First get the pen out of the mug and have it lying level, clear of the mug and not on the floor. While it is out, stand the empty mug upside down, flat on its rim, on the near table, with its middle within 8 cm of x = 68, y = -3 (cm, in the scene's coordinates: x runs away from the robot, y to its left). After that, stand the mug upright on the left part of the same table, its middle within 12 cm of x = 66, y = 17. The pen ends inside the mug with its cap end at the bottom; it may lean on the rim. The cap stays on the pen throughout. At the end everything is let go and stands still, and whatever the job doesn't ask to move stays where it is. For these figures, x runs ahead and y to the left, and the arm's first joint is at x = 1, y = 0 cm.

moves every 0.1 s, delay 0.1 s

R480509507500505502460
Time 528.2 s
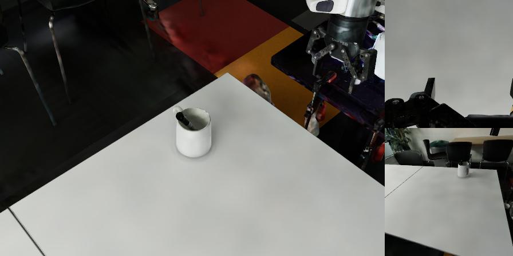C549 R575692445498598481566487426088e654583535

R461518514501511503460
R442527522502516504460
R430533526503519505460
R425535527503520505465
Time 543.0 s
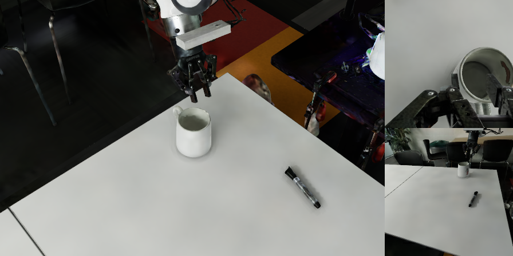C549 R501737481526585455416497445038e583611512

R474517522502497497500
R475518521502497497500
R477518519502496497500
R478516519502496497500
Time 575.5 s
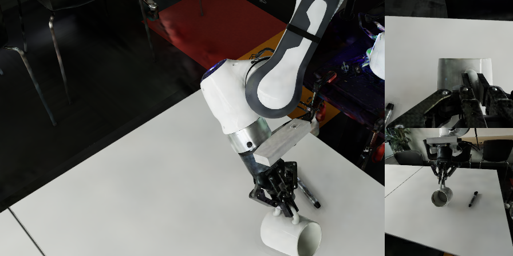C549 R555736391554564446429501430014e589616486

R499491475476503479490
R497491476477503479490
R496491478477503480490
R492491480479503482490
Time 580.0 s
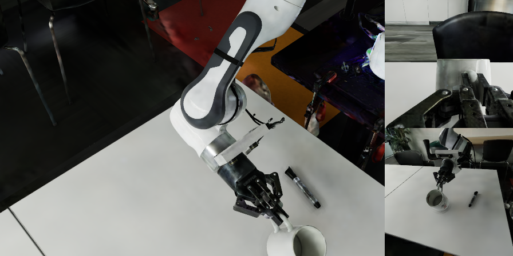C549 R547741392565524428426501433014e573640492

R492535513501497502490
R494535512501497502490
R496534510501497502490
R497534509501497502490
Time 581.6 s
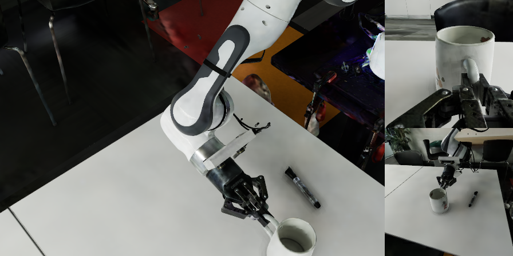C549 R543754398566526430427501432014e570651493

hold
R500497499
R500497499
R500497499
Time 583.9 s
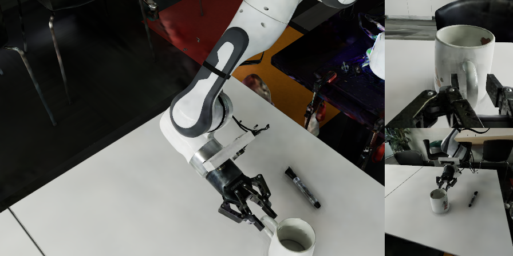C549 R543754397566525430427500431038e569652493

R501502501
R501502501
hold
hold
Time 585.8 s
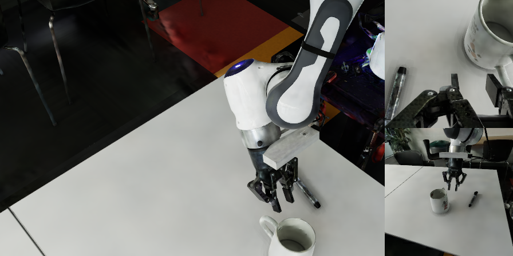C549 R558753411524593472421502438038e605609479

R541497511536506529500
R538498507534505527500
R526497503524504521500
R524498501524504522500
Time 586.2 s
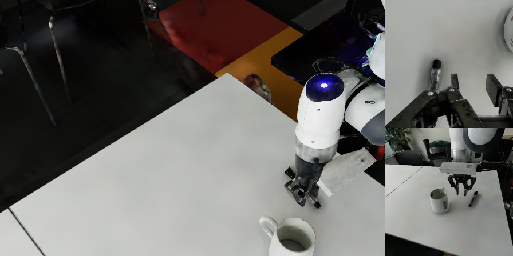C549 R570753414502600502419503442038e624604471

R521500503527504522500
R523502503532505524500
R521503497529504522500
R515503491525502521500
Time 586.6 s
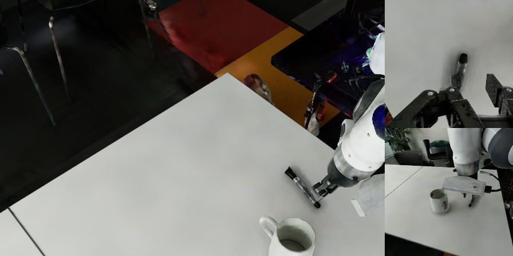C549 R580753418486594530416504447038e640606465

R502503489516500515500
R492501489509500511500
R487499490505499507500
R487496490503499505500
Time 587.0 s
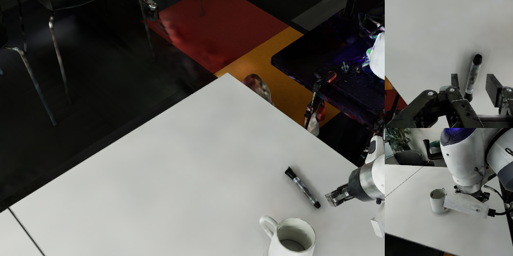C549 R582755418477588541414502448038e648612459

R492496489503499504500
R495496488502499504500
R497498489502499503500
R499501493
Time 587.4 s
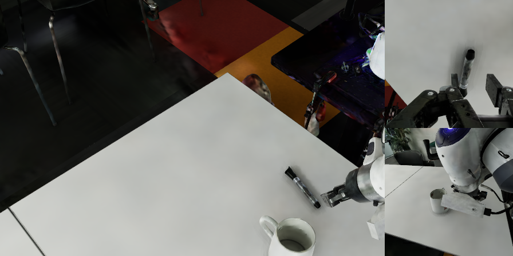C549 R581753416475587542415500448038e648613458

R501502497
R502503499
R503502500
R502500501
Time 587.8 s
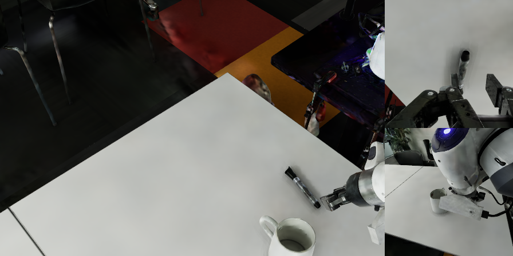C549 R580754415473586543415500447038e649614457

R502499501
hold
hold
hold
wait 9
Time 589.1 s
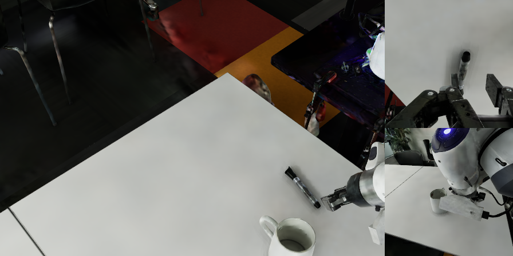C549 R581754415474586543415500447038e649614458

hold
hold
hold
hold
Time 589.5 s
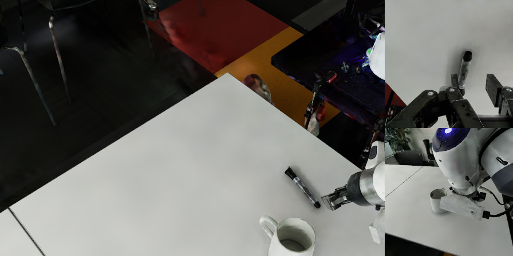C549 R581754416474586543415500448038e648614457

hold
R495513505499502500500
R491524510499503500500
R490526509499504500500
R489530508499503501500
R489531505498503501500
R491531503498502501500
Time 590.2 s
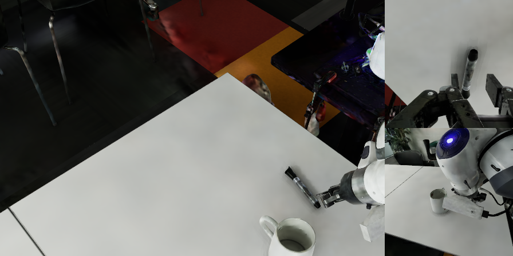C549 R579759421476586545413502450038e646616456

R492529502497502501500
R493523500497502501500
R494520499497501500500
R494518499
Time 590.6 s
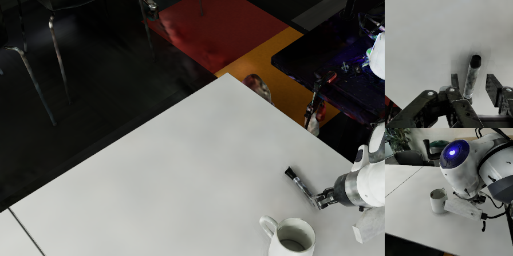C549 R578764423476586546413501451038e645619454

R494518499
R494519499
R495517499
R495517499
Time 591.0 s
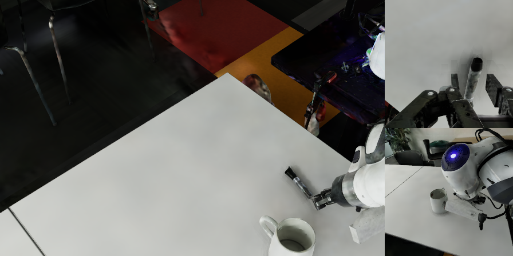C549 R577766424476586545413501451038e645620453

R495516498
R495515498
R495513497
R495512496
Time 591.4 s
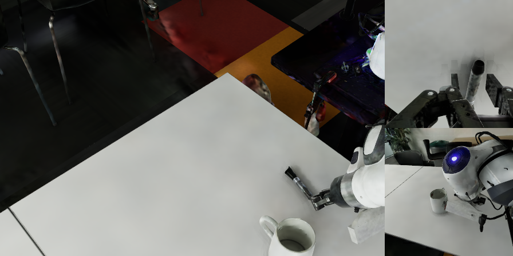C549 R577767424476586545413501451038e645621453

R496511496
R496510496
R496510496
R496509497
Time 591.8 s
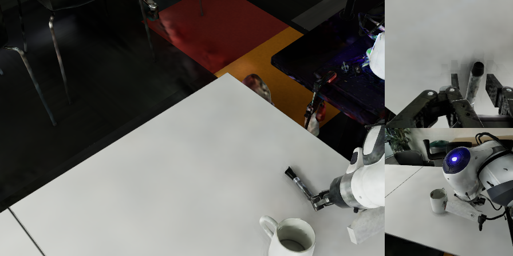C549 R577768424476586544412500452038e645622452

R496507498
R497503498
R497500497
R498498497
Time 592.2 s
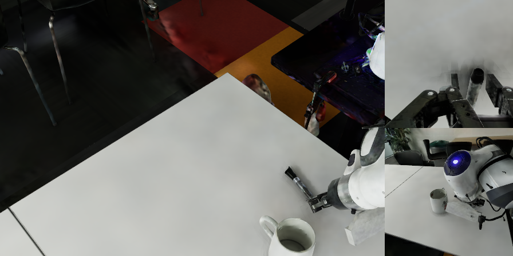C549 R576770424476587543412500452038e645623452

R498498498
R499498500
R499499501
R500499502
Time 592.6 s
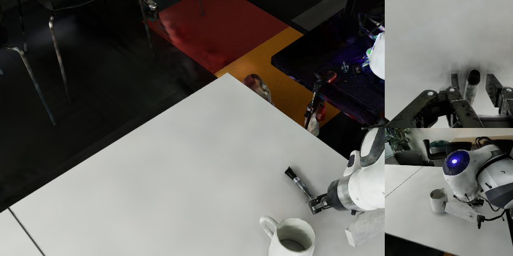C549 R576770423476587543413500451038e644623452

R500499502
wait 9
R501499501501500501462
R501499500501500501462
R501499500500500501465
R500499500500500501476
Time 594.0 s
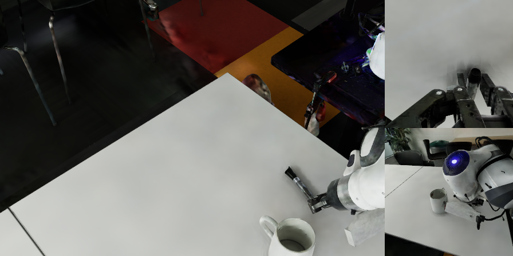C549 R576770423476587544413500451015e645623452

R499500500500501500485
R499500500500501500485
R499500500500501500485
hold
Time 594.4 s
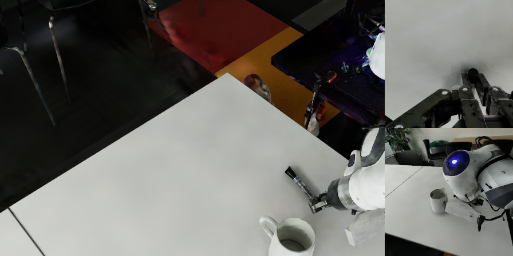C549 R576770424476587544413500451015e645623452

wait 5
R500485498
R500469498
R498454492498500499490
R499443486496499498490
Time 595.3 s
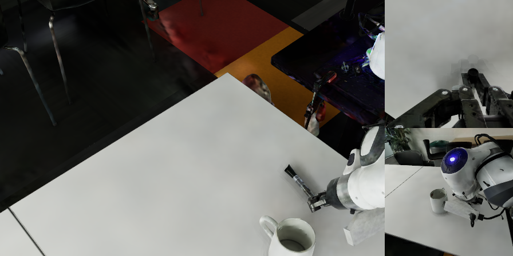C549 R574766423476586544412500453014e645621453

R497438475493497496490
R495438467491496494490
R491440459489495492490
R488443453488495491490
